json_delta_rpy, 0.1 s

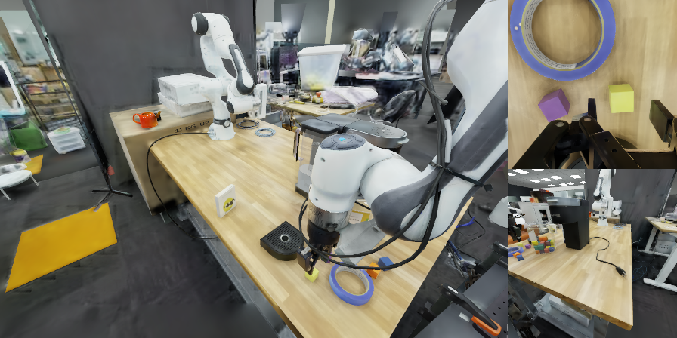R 391 371 58, 0 0 -100, -16 99 0, 56. Camera 165 655 543, 77 -38 -51, -45 -89 -2

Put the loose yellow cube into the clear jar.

{"arm": {"position": {"x": 0.3, "y": -0.1, "z": -4.6}, "rotation": {"roll": -0.1, "pitch": 0.0, "yaw": 0.8}, "grip": 0.64}}
